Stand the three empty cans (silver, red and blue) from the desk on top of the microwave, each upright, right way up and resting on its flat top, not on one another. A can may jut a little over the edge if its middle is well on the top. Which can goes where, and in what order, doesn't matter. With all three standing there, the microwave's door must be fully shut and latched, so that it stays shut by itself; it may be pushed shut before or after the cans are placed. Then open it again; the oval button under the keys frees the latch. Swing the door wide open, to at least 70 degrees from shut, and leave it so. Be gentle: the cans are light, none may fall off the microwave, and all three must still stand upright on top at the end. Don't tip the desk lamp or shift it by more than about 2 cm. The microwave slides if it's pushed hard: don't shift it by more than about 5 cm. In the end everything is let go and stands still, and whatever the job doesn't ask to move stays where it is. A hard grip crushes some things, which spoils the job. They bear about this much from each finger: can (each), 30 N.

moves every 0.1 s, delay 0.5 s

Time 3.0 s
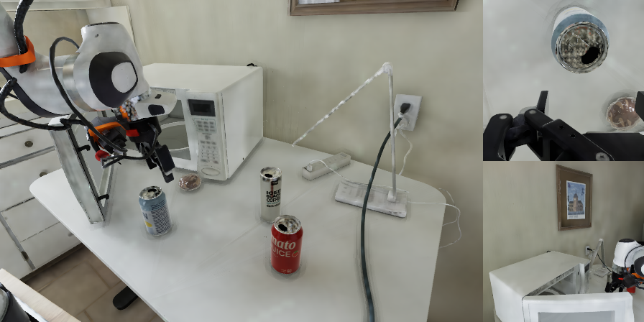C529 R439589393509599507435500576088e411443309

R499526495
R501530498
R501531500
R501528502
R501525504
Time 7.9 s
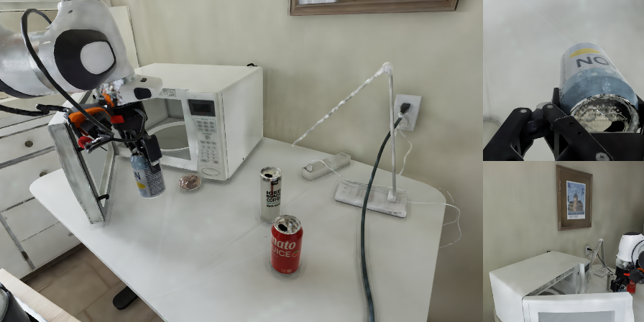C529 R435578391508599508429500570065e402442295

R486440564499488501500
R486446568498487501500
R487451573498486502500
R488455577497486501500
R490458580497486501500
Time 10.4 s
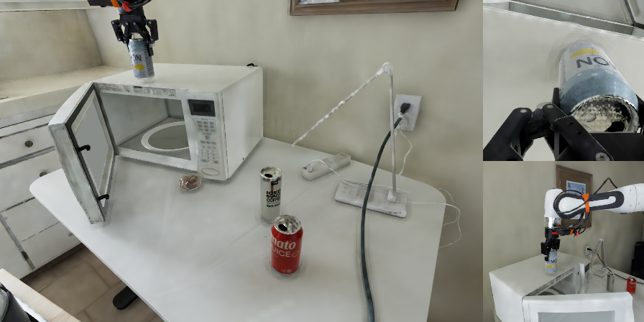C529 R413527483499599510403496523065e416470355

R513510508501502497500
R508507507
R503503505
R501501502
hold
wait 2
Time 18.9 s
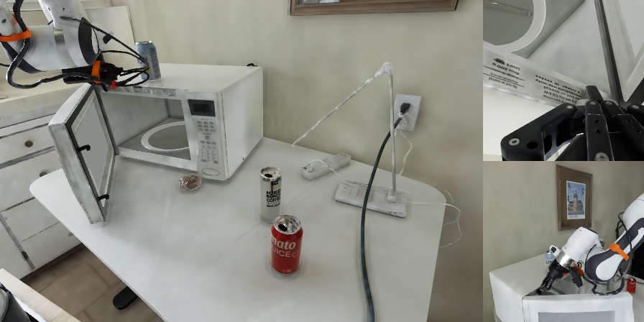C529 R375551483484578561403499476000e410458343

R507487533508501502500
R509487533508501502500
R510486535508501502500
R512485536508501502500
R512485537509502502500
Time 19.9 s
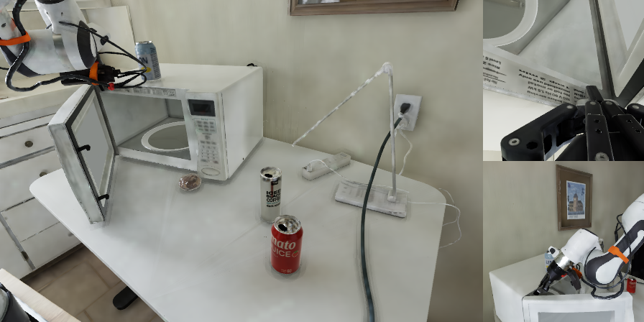C529 R372551485482575563403498475000e409459344

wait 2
R503493494
R506486488
R509478478500500500540
R511472469500500500540
R509471457499500500540
R507473449499500499540
R502481442497498497540
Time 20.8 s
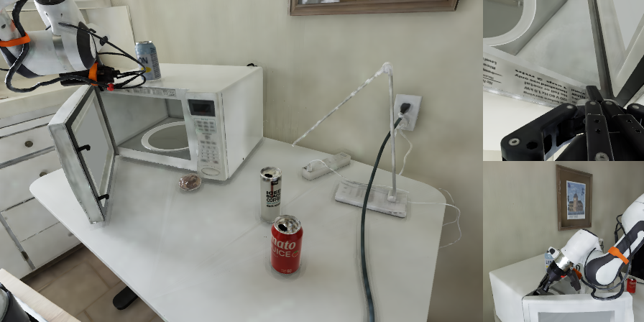C529 R372550485482575563403498475000e409458343

R500488437495498496540
R499496435493497495540
R501502434491496494540
R501506435490496493533
R502508436490496492524
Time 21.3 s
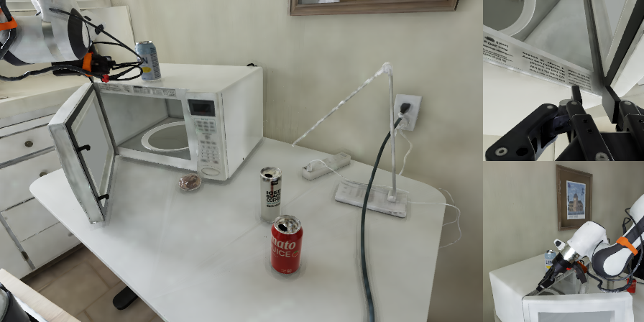C529 R372540477480573565403496475038e410453334

R502513448492496493515
R502518460494497494507
R503523476496498496500
R503527488496499497500
R502527498498499498500
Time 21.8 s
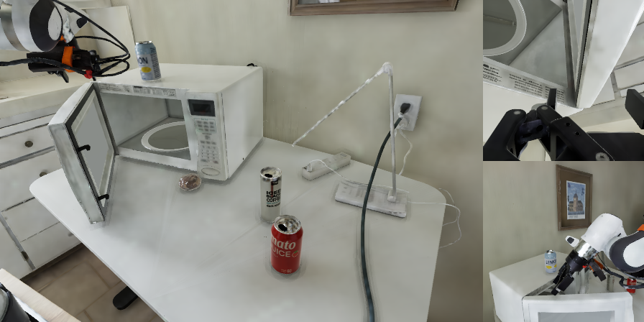C529 R369539459480579558404496472082e406446321

R501527505
R500526508
R499525509
R498517508499500500460
R497509505499500500460
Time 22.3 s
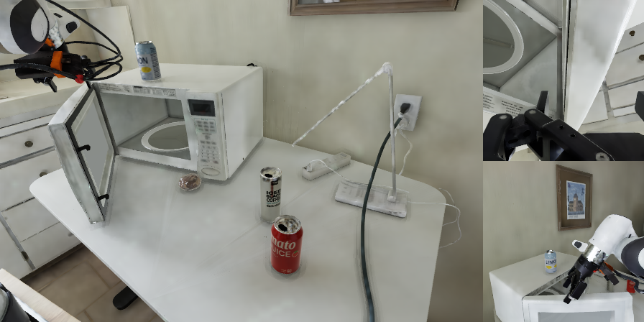C529 R368545452483583553405500470089e404445317

R496503503500500501460
R497500501500499500460
R498499500500499500460
R499500499500499500460
R499501499500499500460
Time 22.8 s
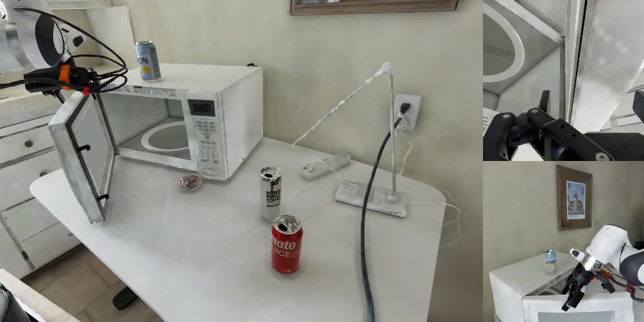C529 R368553454483583553405500470076e407447324

R498501499500499500460
R498501499500499500460
R498501499500499500460
R498501499
R498501499
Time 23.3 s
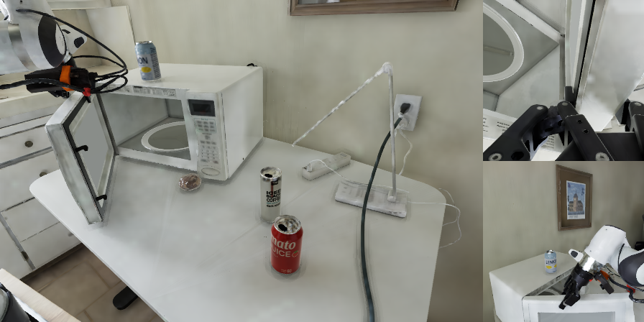C529 R368553455483583553405500470044e407448325

R498501499
R498501499
R498501499
R498501499
R498501499
R498501499
R498501499
R498501499
R498501499
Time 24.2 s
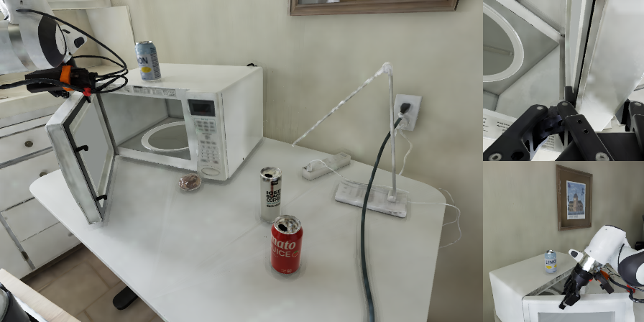C529 R368553455483583553405500470044e407448325

R498501498
R497499501
R496497504501500501490
R494494507503500501490
R493491511504500502490
R491488515505499502490
R490485519506499503490
R489482523508499504490
R487479527509499504490
R486476531510499505490
R484474535511499505490
R483471538511499505490
R482469541512499506490
R481467544512499506490
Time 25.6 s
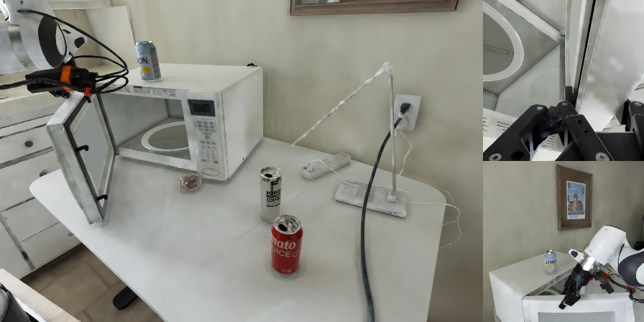C529 R368553455482583554405500470044e407448325

R481465546513499506490
R480464547513499507490
R500500500500500500490
hold
R501500499
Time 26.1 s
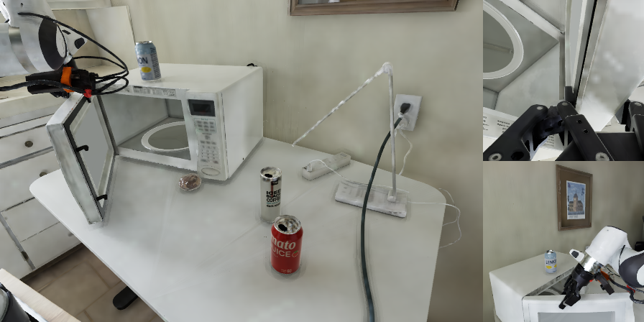C529 R368553455482582555405500470044e407448325

hold
R500497502501500501490
R498493507503500501490
R496489513505500502490
R494484520507500503490
R492480528508500504490
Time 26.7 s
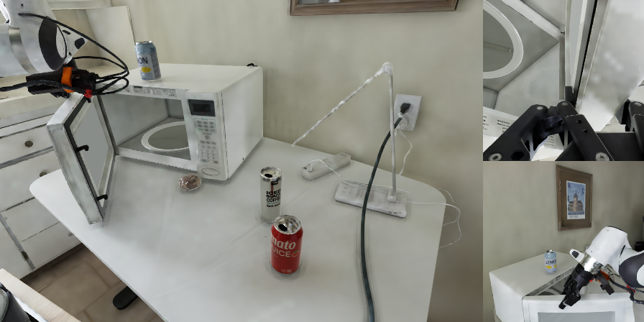C529 R368553455482582555405500469044e407448325

R490475535510500504490
R488471542511500505490
R487467547513500506490
R486465550514500506490
R484462555515500507490e506512527
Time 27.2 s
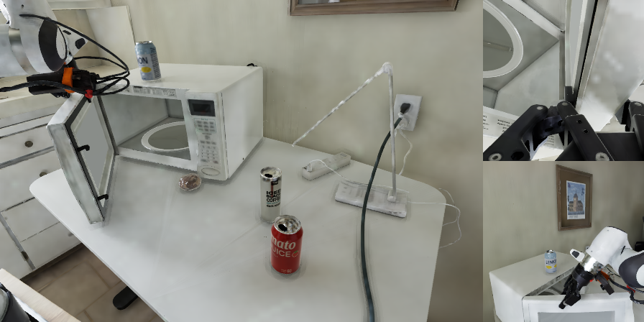C529 R368553455482581556405500469044e407448325

R483461559515500507490
R482461561514500507490e506514531
R481461562514500507490
R481461564514500507490e505516534
R479461567514501507490e505517536
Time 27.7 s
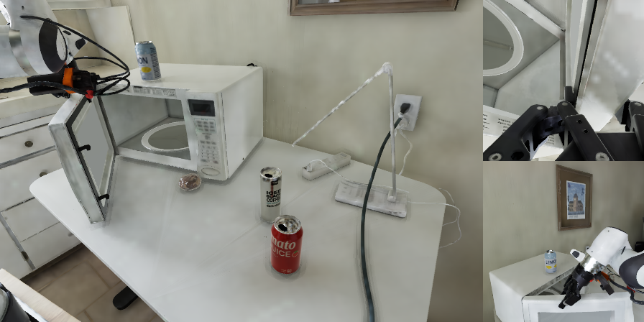C529 R369553456481580557405500469044e407448325

R500500500500500500490
hold
R501499499
hold
hold
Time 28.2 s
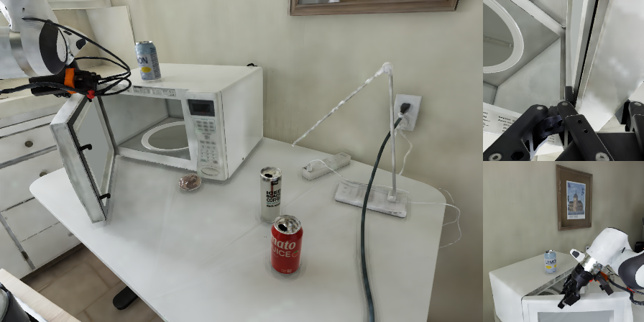C529 R369553456481580557405500468044e407448325

R498499498500503500490
R495499497500505500490
R490499496500510500490
R486499496500514500490
R485499496500514500490
R486499496500514500490
R490499497499510500540
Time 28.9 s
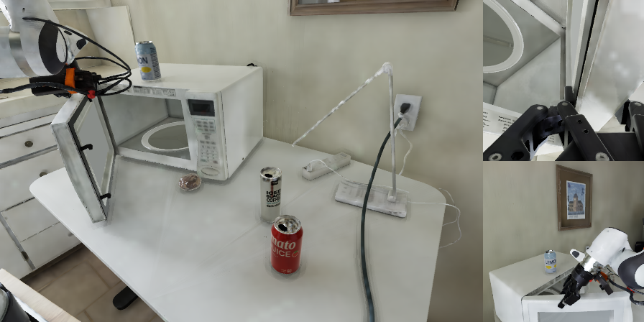C529 R368553456481580557405501469043e406448325

R494499498499507500540
R497498498499505500540
R503497499500505499538
R511492498500505499529
R516488497500505499520
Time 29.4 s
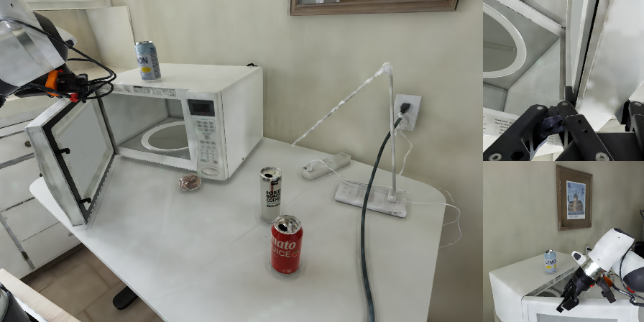C529 R364553455489579560402500482043e403448325

R518476489500506499511
R519466481500506499500
R523462476499506498500
R528462473499505498500
R548466475498509500500
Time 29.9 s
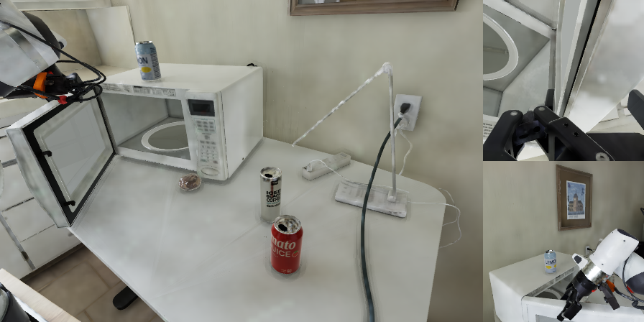C529 R359553453488580559402500481086e402447323

R566470478496512501500
R583488483495517502460
R592504486494520503460
R589528486493523505460
R584544486492525506460
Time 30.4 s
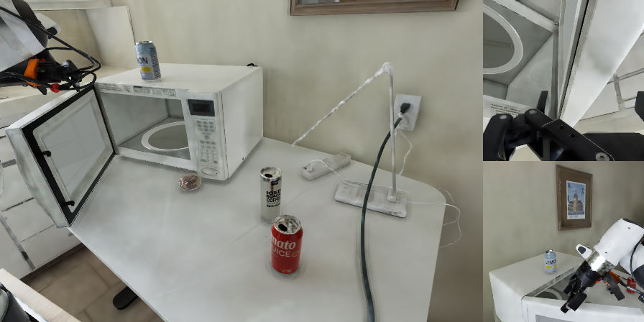C529 R362543449489579560401499483088e403445316

R576554487491526507460
R569559490492528507460
R567562492493528507460
R566563493494529507462
R567565494494528507471
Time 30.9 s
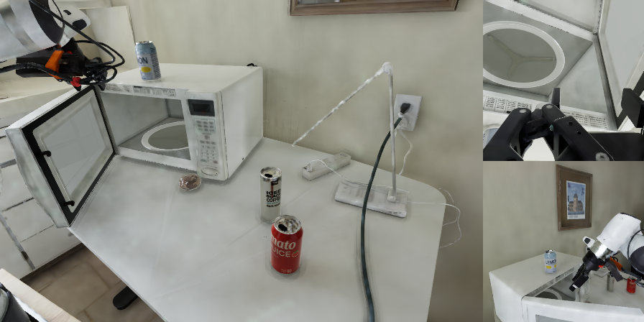C529 R390546445499583555400496504057e407443310

R566565496494528506480
R562567501495526506489
R558569507495525505500
R548566512496521504500
R540562516497518503500
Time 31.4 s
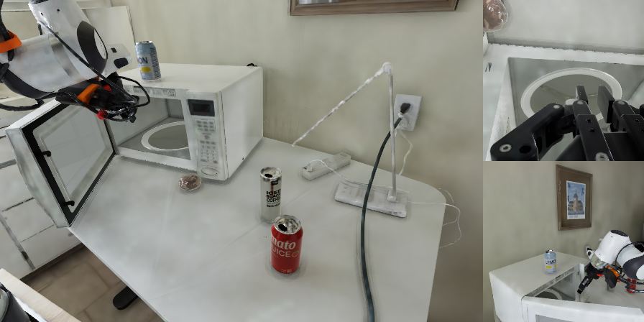C529 R413570440507590544407490534010e410447322

R531554519499514501500
R526546520500511500500
R521532517501508500500
R517520514501507499500
R515507511501506499500
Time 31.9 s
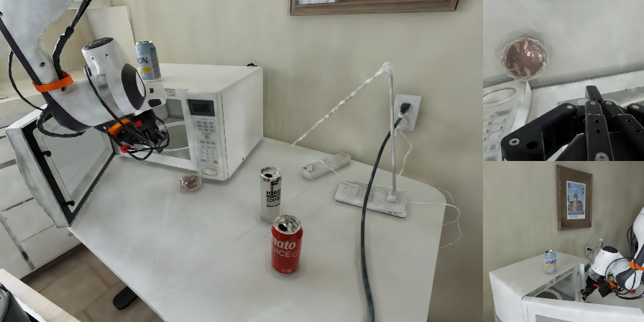C529 R429595439510593534418489556000e413456339

R514499508501506499500
R514495506501506499500
R513495504501506499500
R513495502501506499500
R513496502501506499500
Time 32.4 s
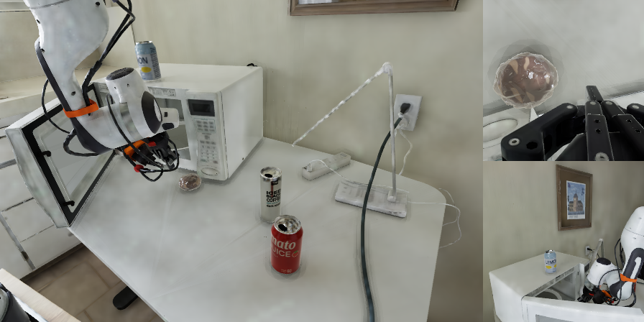C529 R432610443511594532421488560000e414465351

R511496502501505499500
R507497501
R503499500
R500500500
hold
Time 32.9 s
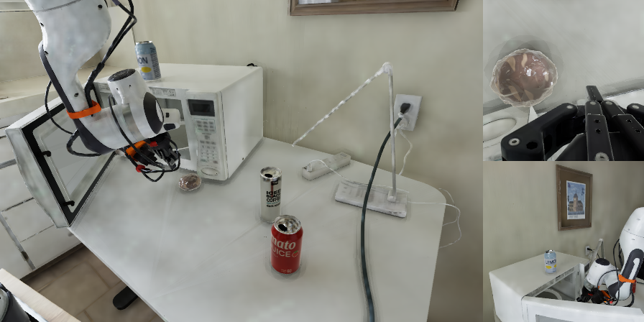C529 R434609444512594533422488562000e414466352

hold
hold
hold
hold
R501511498
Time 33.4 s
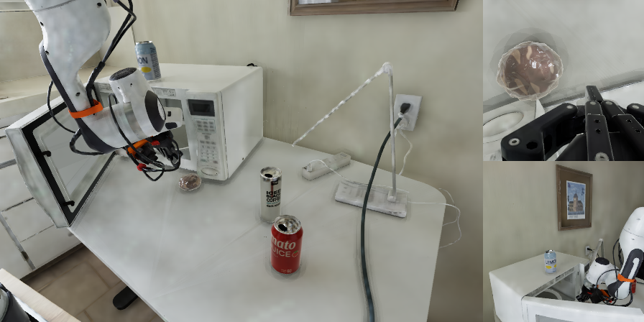C529 R435608444513593533424488564000e413466352

R502521498
R503530498
R503536500
R506529498
R510521496
R513510494
R515503493
R515499491
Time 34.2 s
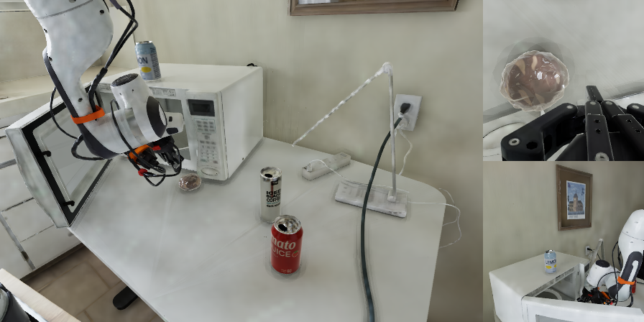C529 R436615442514594532424489564000e413469355

R516498487
R516499484
R516498482
R515498482500497501500
R514497483500497501500
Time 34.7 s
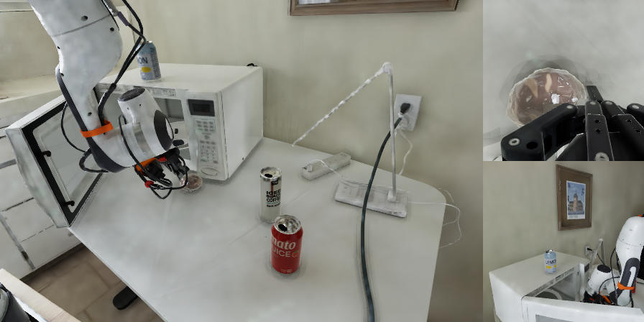C529 R440620440515594532425489565000e414473358

R509496487500497501500
R503495490501497501500
R498494493501497501500
R495494495501497501500
R496494495500497501500
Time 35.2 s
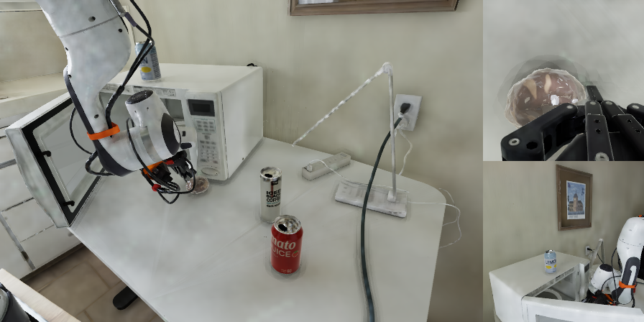C529 R447621436515594532426489566000e417473358

R496494495500497501500
R497494495
R499494496
R500496497
R500498499
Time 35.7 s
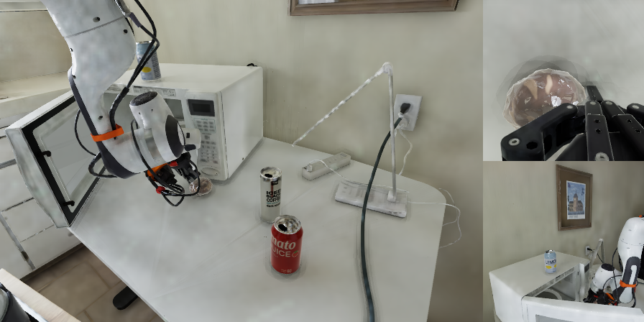C529 R448622435515593532425489565000e419473357

hold
hold
R500502501
hold
R501502501
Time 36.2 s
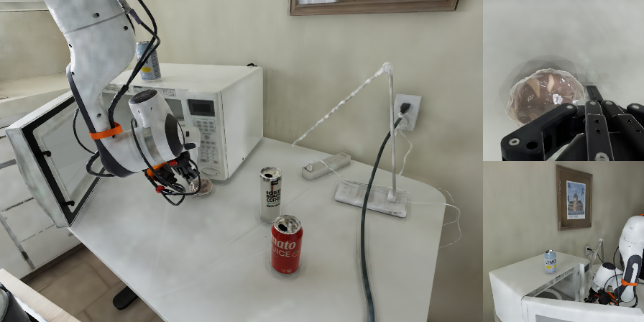C529 R448620434513594533424488564000e420472356

R501502501
R501502501
R501502501
R501502501
R501502501
R501502501
R501502501
R497490499
R494478498
R493468495
R492461490
R505454476499499500540
R518449464497498500540
R535450454496497500540
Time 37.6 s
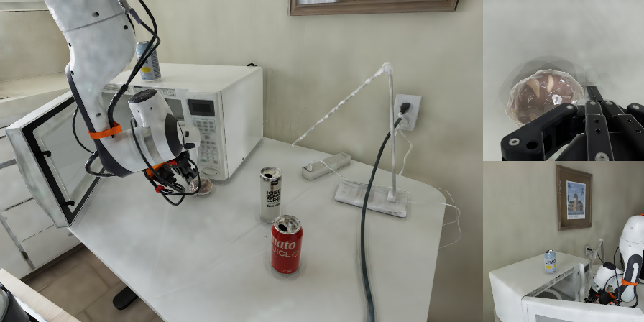C529 R447619434513594533424488564000e420470354

R547450450496496499540
R550453449496495498540
R548457449495495498540
R547458449494494498540
R547459450494494499540
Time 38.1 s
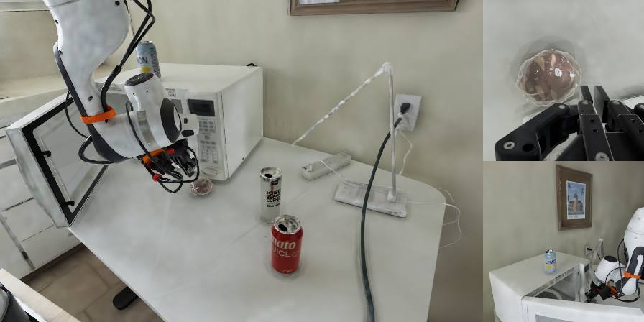C529 R451607430513594532424489563020e423462344

R550459448494494499533
R553460447494494498524
R555462447494494498515
R556464448494494498506
R554471455495495499500
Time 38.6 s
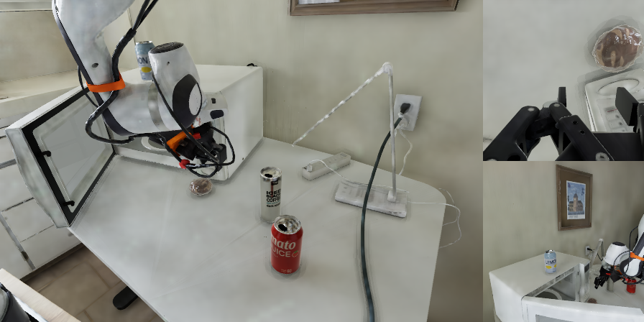C529 R473592414512595528420493560064e432452324

R552477462497496499500
R538491476499497500500
R526502487
R512506497
R504506503
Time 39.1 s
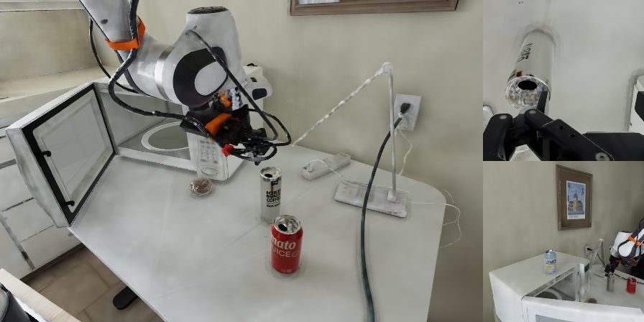C529 R497580395513597521416499555089e429447313

R502503505
R502500505
R502499504
R501499503
R500500502
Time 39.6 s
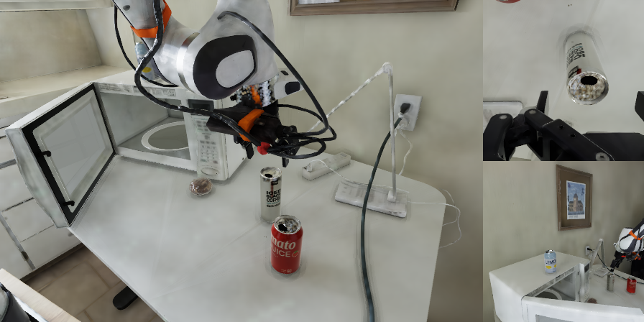C529 R507578388513597520415501553089e430447310

hold
hold
hold
hold
hold
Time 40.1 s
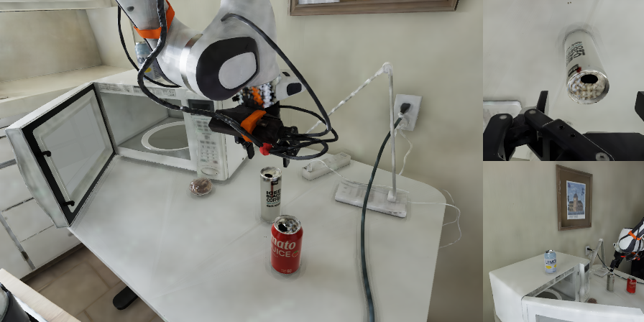C529 R507578388513597520415500552089e431447311

hold
hold
hold
R503509504
R506518509
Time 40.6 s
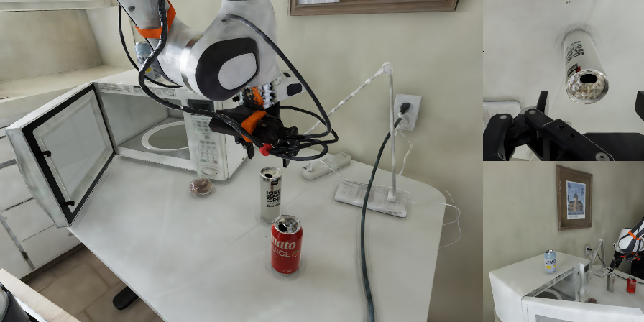C529 R507579389512597521415500552089e432448311

R508530512
R510539513
R509540513
R508537512
R507529511
R506522509
R505514508
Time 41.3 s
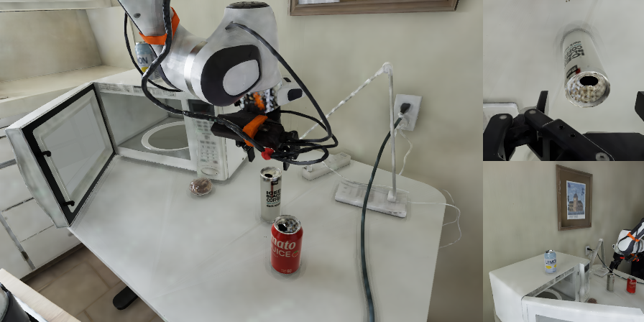C529 R508584390512597520414500552089e436450313

R504510506
R504505505500501499467
R503502504500501499467
R502500503500501499470
R502500502500501499480
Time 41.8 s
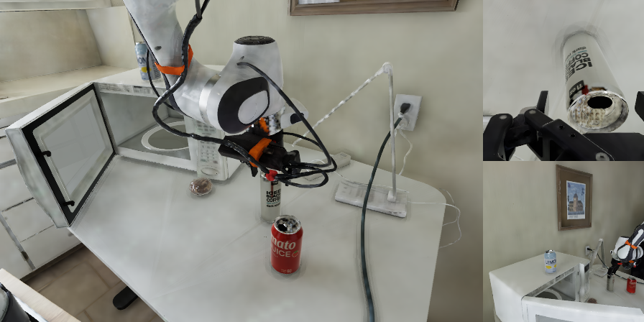C529 R510595393511597520414499552089e445455317

R501500501500501499489
hold
hold
hold
hold
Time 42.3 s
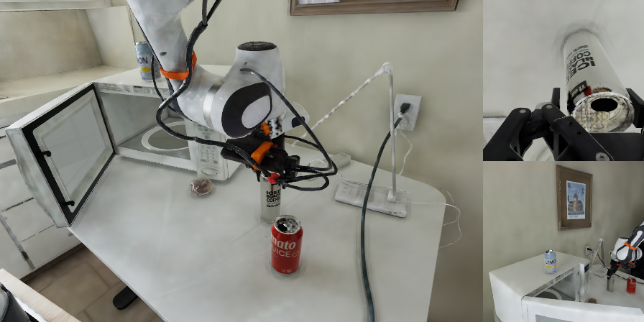C529 R510597394511597520414499552057e447456318

hold
hold
hold
hold
R500497499
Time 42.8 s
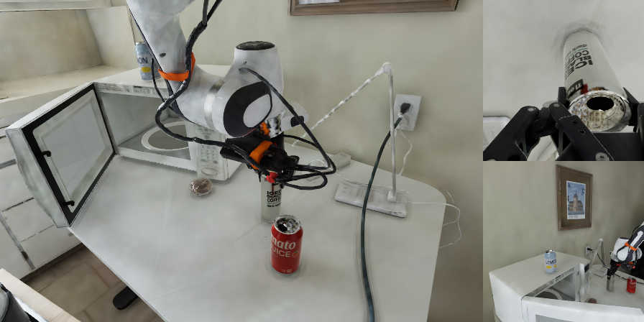C529 R510597394512597520415499552056e447457318

R500492499
R499475500
R498458502
R496435504
R492419505
R489425504
R487437503
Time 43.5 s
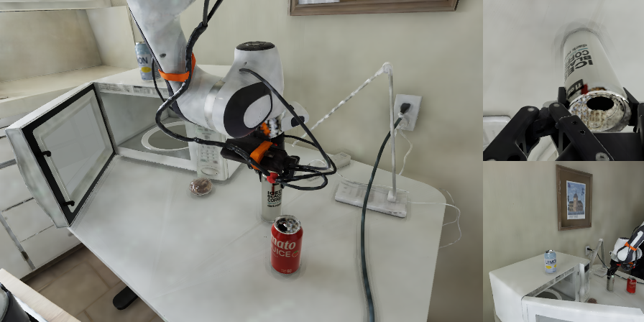C529 R511596394512597521415499553056e445455317

R487462499
R489481497
R491492496499498502500
R491497496499498503500
R491497497499498502500
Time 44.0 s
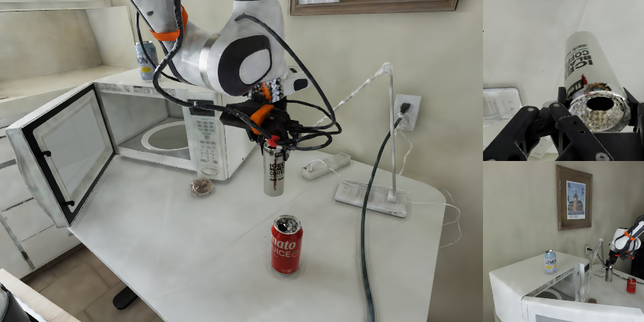C529 R512574398514597521416500554056e436450313

R493496497
R495495498
R496496498
R498498498
R498500498
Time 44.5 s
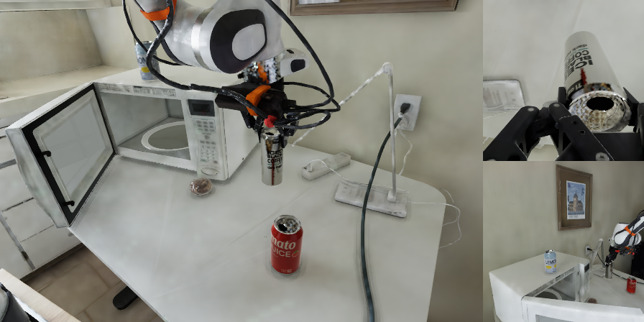C529 R510570398513597520415500553056e431448312

hold
hold
hold
hold
R502500501
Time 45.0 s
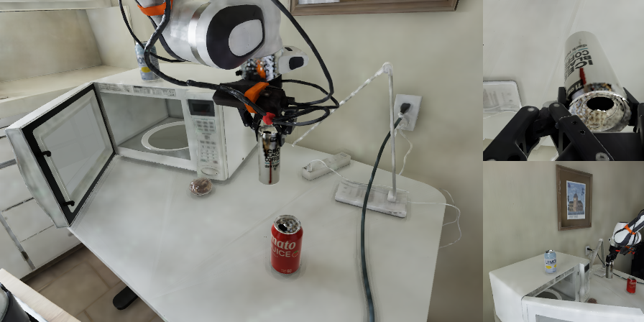C529 R509569397512597520415500552056e430447312

R502500501
R501500502
R501500502
R501500502
R501500502
R501500502
R501500502
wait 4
R499491504
R498482506
R494461512
R490443516
R484428522
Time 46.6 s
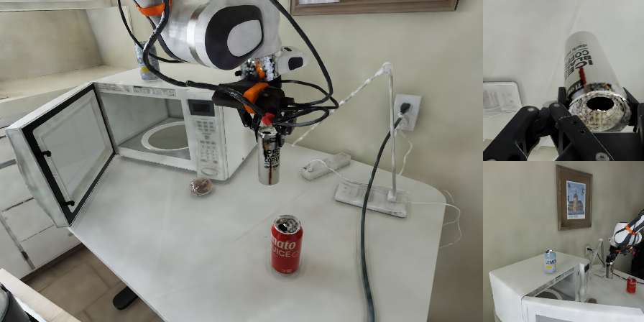C529 R509569397513597520415500552056e428447311

R479420527
R474421532
R472425536
R469431540
R469436543499502503500
R467442546499502503500
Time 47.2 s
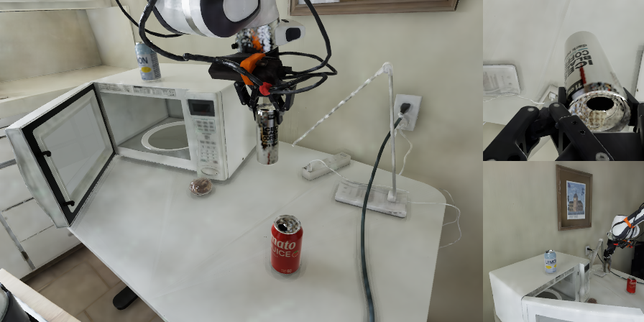C529 R507550404514597521414501552056e422445310

R466446548
R463456551
R461464556
R457478559497501501500
R455488561497501501500
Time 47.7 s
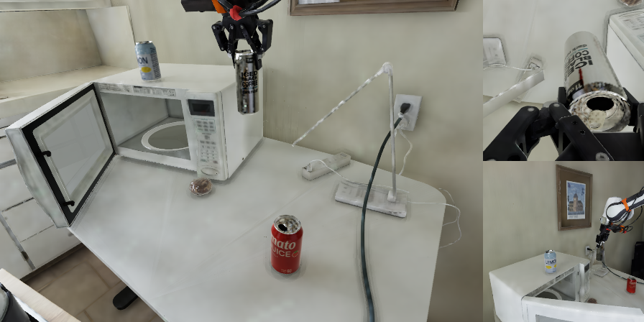C529 R495523421513597522414499552056e416444310

R453498562498501501500
R452503562498502502500
R451506561498502502500
R450508561498502501500
R455511557498502501500
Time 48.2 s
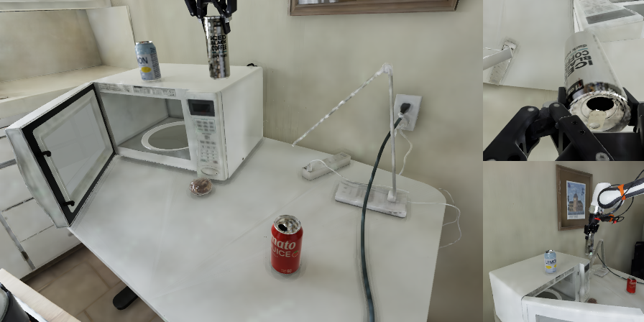C529 R476509440513597522414500551056e418446315

R460514552498503501500
R474518540497503501500
R486521529497503501500
R498521517498503500500
R506520509498503499500
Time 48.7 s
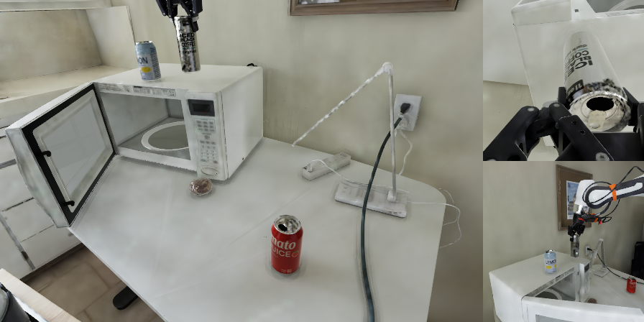C529 R453510462512597523414499550056e424451327

R508517504498502498500
R508514503499502498500
R507510503499502498500
R507507503500502497500
R507506502500502497500
